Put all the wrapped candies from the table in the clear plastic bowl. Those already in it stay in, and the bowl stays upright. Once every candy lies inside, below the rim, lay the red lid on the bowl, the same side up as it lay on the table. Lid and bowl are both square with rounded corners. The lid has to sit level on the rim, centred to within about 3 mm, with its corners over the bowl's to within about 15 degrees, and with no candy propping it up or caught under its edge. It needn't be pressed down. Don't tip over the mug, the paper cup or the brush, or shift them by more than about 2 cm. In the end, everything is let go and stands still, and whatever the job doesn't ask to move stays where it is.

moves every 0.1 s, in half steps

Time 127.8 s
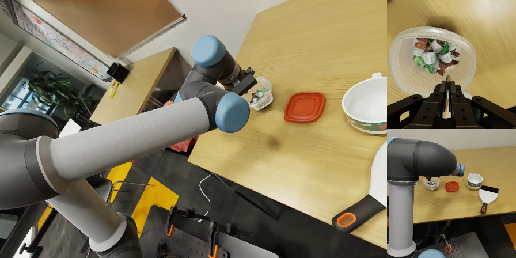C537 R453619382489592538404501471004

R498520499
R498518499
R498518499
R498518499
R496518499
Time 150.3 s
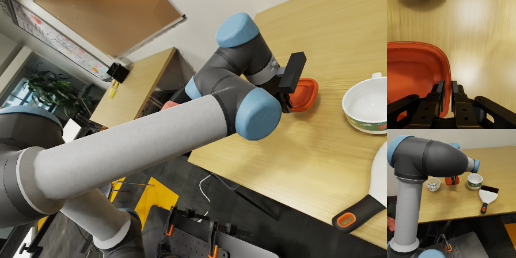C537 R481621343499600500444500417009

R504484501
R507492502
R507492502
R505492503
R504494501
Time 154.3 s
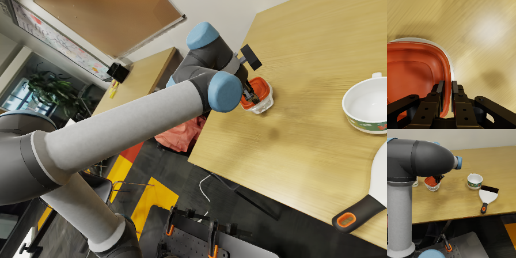C537 R460621365500600501516501401009

R500508500
R500506500498500501514
R500502500500500500507
R500500500500500500507
hold
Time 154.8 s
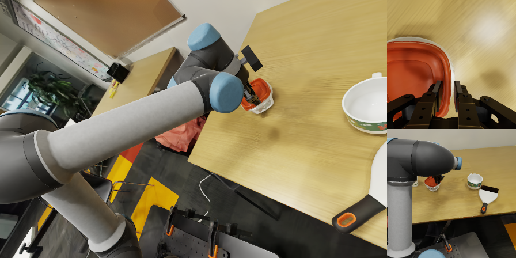C537 R460622365500600501516501401016

R502486499
R502474499
R502466499
R502464499499500498540
R502462499499500498540
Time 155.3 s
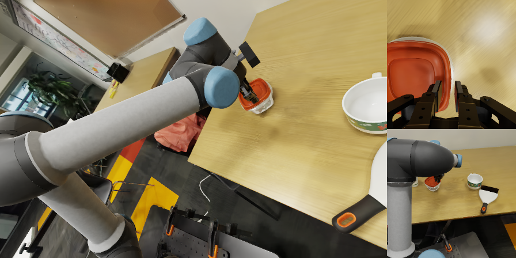C537 R460617365500600500516500401023

R502460499499500498540
R500458500502500499540
R500458500502500499540
R501458502502500499533
R502460501500500500521
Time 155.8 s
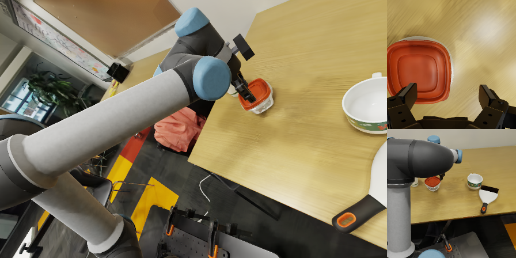C537 R460609365499600500516500401080

R502462501500500500510
R502472499
R502484499
R500492500
R500492500
R502492499
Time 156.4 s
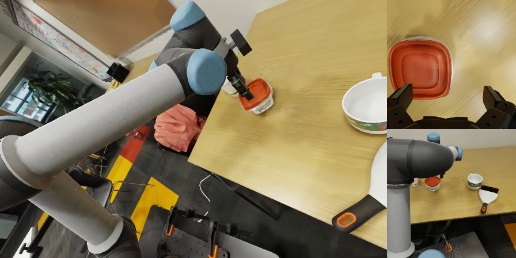C537 R460606365499600500516500401085

R502492499
R500496500
hold
hold
hold
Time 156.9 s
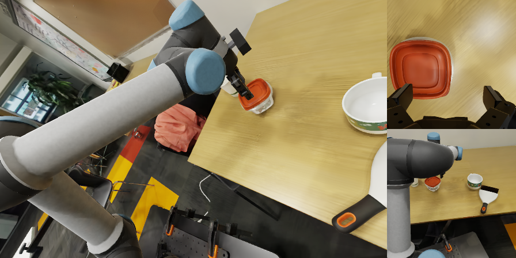C537 R460605365499600500516500401085

hold
hold
hold
hold
hold
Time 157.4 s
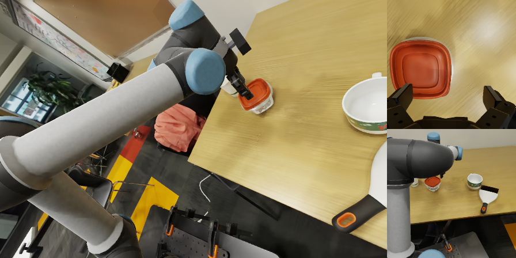C537 R460605365500600500516500401085

hold
hold
hold
hold
hold
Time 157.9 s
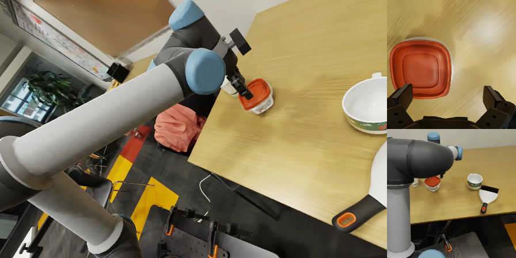C537 R460605365500600500516500401085

done
